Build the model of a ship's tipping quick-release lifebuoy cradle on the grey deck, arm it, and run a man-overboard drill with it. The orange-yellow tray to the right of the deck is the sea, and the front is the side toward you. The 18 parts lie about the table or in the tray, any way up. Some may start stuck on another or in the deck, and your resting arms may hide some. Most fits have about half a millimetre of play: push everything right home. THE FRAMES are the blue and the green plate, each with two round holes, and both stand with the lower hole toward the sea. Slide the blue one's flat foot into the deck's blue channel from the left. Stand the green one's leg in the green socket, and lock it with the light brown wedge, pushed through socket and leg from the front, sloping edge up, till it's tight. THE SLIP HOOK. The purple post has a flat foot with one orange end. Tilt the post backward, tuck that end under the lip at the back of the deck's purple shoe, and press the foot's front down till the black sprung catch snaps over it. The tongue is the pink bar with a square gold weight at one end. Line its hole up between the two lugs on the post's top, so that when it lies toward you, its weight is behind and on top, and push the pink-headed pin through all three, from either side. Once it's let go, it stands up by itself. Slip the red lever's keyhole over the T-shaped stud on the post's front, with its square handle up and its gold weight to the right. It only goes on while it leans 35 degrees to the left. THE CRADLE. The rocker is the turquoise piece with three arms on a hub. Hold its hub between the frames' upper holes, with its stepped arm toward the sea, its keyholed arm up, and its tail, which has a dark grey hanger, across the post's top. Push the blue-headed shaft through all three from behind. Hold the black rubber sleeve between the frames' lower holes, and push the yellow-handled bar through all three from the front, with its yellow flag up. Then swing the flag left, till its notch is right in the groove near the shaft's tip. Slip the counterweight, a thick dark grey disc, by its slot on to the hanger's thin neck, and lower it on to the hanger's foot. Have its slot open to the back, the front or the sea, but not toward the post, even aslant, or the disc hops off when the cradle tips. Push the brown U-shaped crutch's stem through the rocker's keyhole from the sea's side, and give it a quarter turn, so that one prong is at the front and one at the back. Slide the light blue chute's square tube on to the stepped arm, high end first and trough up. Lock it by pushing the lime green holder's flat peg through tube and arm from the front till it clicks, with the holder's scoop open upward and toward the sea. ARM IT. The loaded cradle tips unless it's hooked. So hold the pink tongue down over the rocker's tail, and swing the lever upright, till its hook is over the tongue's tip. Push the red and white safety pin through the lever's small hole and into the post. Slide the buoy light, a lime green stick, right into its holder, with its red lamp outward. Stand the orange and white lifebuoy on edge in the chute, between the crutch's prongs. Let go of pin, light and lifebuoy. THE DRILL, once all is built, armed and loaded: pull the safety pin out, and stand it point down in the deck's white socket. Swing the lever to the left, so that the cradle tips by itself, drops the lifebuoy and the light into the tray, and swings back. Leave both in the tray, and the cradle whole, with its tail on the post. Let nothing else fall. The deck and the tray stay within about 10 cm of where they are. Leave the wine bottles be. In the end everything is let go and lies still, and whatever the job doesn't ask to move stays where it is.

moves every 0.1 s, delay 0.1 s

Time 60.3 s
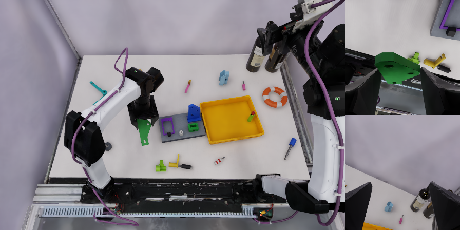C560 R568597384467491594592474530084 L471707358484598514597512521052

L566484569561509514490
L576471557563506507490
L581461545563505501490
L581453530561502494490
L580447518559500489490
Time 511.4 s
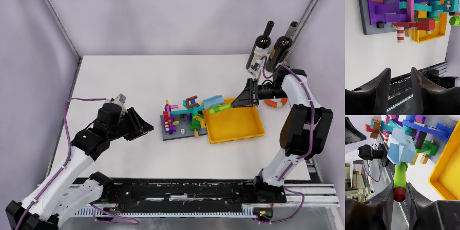C560 R554694377407535515538586533018 L475694347557558558569428505026

R497502503
R499501503
R500501502
R500500502
hold
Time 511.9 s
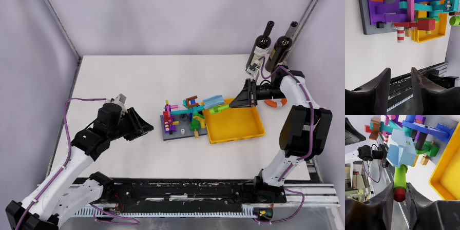C560 R553694377408535516538586533018 L475694347557558558569428505026

hold
hold
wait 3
R498501500
R496502499
R492505499
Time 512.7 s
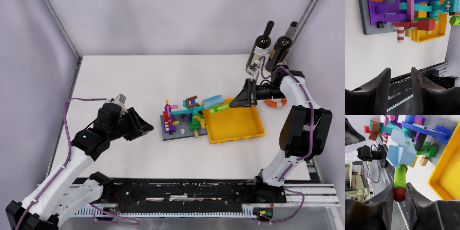C560 R553694377408535516538586534018 L475694347557558558569428505026

R488507499
R485508499501501500490
R484508500
R488507502501502500490
R491506503
